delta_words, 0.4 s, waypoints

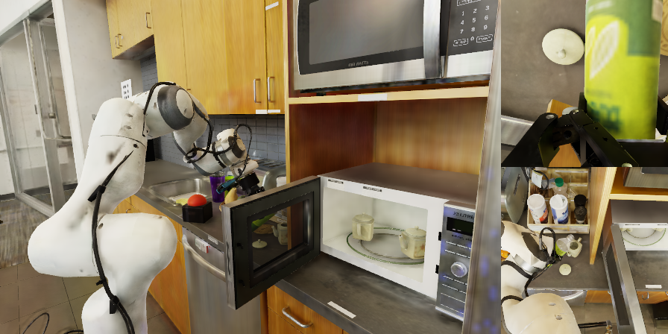R 37 403 1139, 40 90 -19, 40 2 91, 61. Camera 504, -1 19 98, 100 4 0

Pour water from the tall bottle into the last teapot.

R left 17 down 10 away 8 tipaway 9 tipleft 19 close 39
